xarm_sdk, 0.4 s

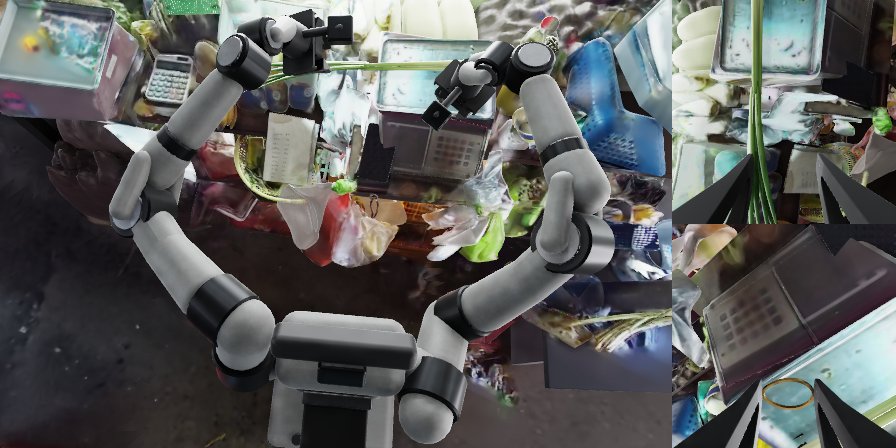R 519 -185 227, 9 2 -100, 60 80 7, 35. L 537 82 326, 33 -50 -80, -94 -10 -33, 43. Camera -43 12 1027, 33 2 -94, 10 -100 1
right.set_servo_cartesian([519.3, -184.8, 227.3, 175.8, 3.5, 143.1])
right.set_gripper_position(329)
left.set_servo_cartesian([537.3, 82.3, 325.7, -157.6, -30.2, -95.6])
left.set_gripper_position(403)

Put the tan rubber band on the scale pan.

right.set_servo_cartesian([570.5, -192.6, 214.8, 173.4, 5.6, 132.2])
right.set_gripper_position(302)
left.set_servo_cartesian([537.3, 82.3, 325.9, -157.6, -30.2, -95.6])
left.set_gripper_position(411)
